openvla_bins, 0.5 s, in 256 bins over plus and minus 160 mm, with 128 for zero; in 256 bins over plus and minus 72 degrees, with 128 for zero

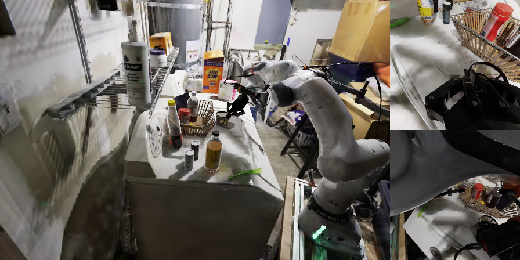R 200 -78 1211, -64 73 -23, -72 -48 50, 8. Camera 621, 6 -85 -53

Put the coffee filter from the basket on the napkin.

128 128 129 128 128 128 73
